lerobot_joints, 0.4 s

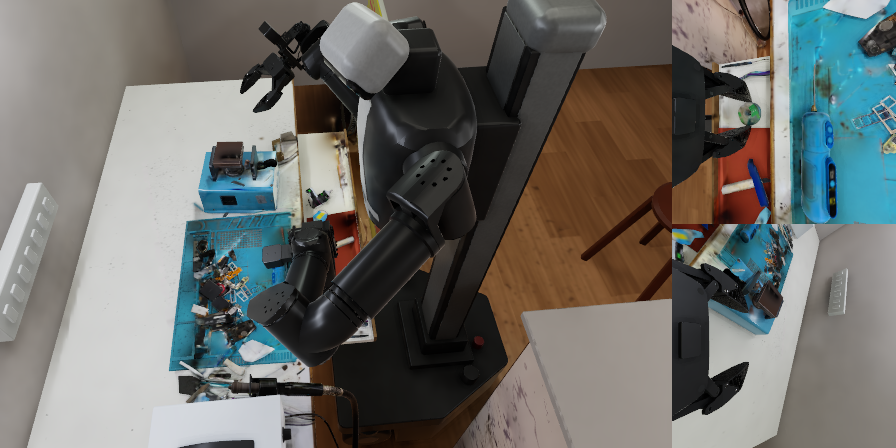R joints 4 -7 -47 -130 31 47 93, 374 -442 205, 76 32 -57, 39 -92 0, 92. L joints -73 36 -121 -125 149 -8 66, 179 74 -13, -12 1 -99, -3 -100 0, 47. Camera 221 716 1107, -6 -61 -79, -100 9 0
{"right_j1.pos": 4.1, "right_j2.pos": -7.2, "right_j3.pos": -47.1, "right_j4.pos": -130.4, "right_j5.pos": 30.6, "right_j6.pos": 47.3, "right_j7.pos": 93.0, "right_grip.pos": 100, "left_j1.pos": -73.1, "left_j2.pos": 36.5, "left_j3.pos": -121.4, "left_j4.pos": -124.8, "left_j5.pos": 148.6, "left_j6.pos": -8.4, "left_j7.pos": 66.4, "left_grip.pos": 51}

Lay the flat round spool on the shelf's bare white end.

{"right_j1.pos": 4.1, "right_j2.pos": -7.2, "right_j3.pos": -47.1, "right_j4.pos": -130.4, "right_j5.pos": 30.6, "right_j6.pos": 47.3, "right_j7.pos": 93.0, "right_grip.pos": 100, "left_j1.pos": -73.6, "left_j2.pos": 41.2, "left_j3.pos": -121.0, "left_j4.pos": -124.0, "left_j5.pos": 147.0, "left_j6.pos": -5.5, "left_j7.pos": 65.0, "left_grip.pos": 3}
